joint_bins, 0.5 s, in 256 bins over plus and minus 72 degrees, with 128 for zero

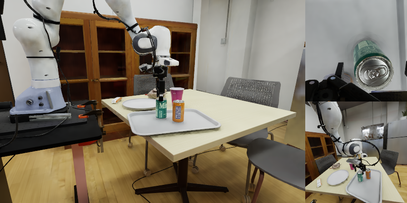R joints -16 22 -3 -129 1 150 -2, 509 -175 107, -2 1 -100, 33 94 0, 87. Camera 118 -954 317, 40 88 -25, 91 -41 0

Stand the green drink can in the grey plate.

128 130 128 128 128 130 128 138
